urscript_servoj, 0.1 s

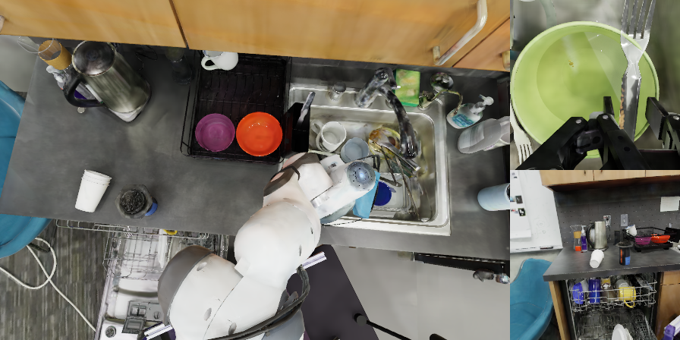R joints -23 23 -36 -131 28 147 -127, 255 -461 108, 0 -1 -100, -71 70 -1, 37. Camera 230 -193 1123, 19 -8 -98, -42 -91 0
servoj([-0.4022, 0.4029, -0.6283, -2.2880, 0.4951, 2.5662, -2.2171])
rq_move(148)

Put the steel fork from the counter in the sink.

servoj([-0.3274, 0.2616, -0.7304, -2.2966, 0.3149, 2.4594, -2.0894])
rq_move(151)
